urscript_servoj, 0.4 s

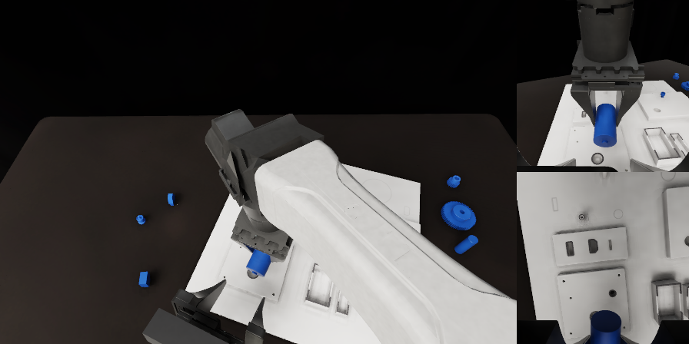R joints 30 121 109 -70 12 54, 360 -40 95, 22 -11 -97, -42 -91 1, 29. L joints -53 90 23 58 -29 -4, 295 -8 89, 90 -40 -15, -40 -91 -1, 61. Camera 175 -36 559, 59 0 -80, 0 -100 -1
servoj([0.5269, 2.1150, 1.8984, -1.2190, 0.2022, 0.9445]) # right
rq_move(154) # right
servoj([-0.9236, 1.5734, 0.3957, 1.0059, -0.4978, -0.0757]) # left
rq_move(46) # left

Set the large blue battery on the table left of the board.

servoj([0.5270, 2.1150, 1.8984, -1.2172, 0.2022, 0.9445]) # right
rq_move(255) # right
servoj([-0.8719, 1.6943, 0.4942, 1.0490, -0.4364, -0.0667]) # left
